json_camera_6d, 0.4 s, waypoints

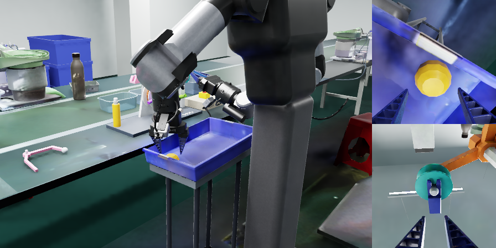R 31 -222 1508, -73 -47 49, -64 24 -72, 28. L -53 95 1196, 6 94 34, -98 -2 21, 70. Camera 473, 1 -94 -33
{"right": {"position": [0.031, -0.222, 1.508], "rotation": [-0.218, 0.849, 0.480, -0.644, 0.244, -0.725], "gripper": 0.028}, "left": {"position": [-0.053, 0.095, 1.196], "rotation": [-0.203, 0.341, -0.918, -0.978, -0.015, 0.210], "gripper": 0.070}}

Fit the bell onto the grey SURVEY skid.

{"right": {"position": [0.031, -0.222, 1.508], "rotation": [-0.218, 0.849, 0.481, -0.645, 0.245, -0.724], "gripper": 0.028}, "left": {"position": [-0.053, 0.104, 1.198], "rotation": [-0.220, 0.373, -0.901, -0.973, -0.012, 0.232], "gripper": 0.071}}
